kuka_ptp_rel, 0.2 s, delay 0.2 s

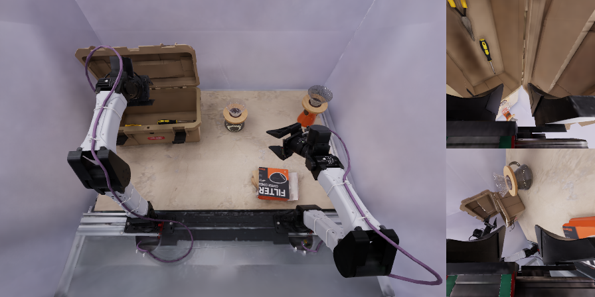R joints 2 56 38 -15 -25 75, 296 -190 191, 74 45 -51, -44 -26 -86, 70. L joints 3 100 103 -50 -5 -92, 479 309 267, 66 13 -74, 74 6 67, 56. Camera -110 11 854, 48 -1 -88, 0 -100 1

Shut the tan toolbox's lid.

R: GRIP(70.6)
L: PTP_REL {A1 2.65, A2 -0.05, A3 2.76, A4 4.84, A5 2.81, A6 0.78}
L: GRIP(84.7)
